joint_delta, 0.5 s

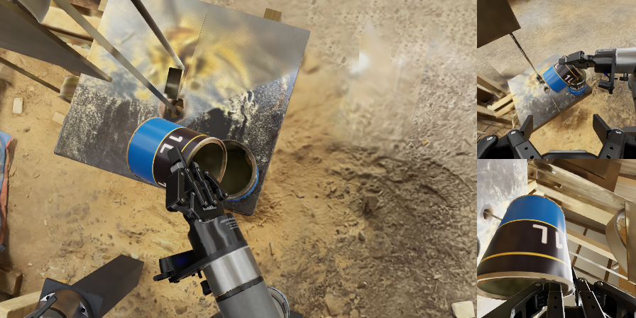R joints -41 -87 -124 19 86 -111, 511 45 935, 70 68 -22, -11 40 91, 16. L joints -75 -54 -90 -97 70 42, 324 154 1081, 54 -21 -82, -51 -85 -12, 87. Camera 554 -102 1620, -3 8 -100, 29 -95 -9

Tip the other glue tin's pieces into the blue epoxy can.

R496515481525484557484 L500500500500500500501
